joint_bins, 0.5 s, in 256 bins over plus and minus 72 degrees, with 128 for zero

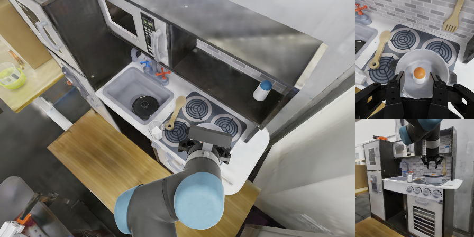R joints -216 -62 95 -145 -56 -55, 722 -185 376, 57 27 -77, 43 -90 0, 42. Camera 520 -252 914, 35 30 -89, 65 -76 0

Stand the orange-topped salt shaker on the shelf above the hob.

135 134 135 96 111 166 125
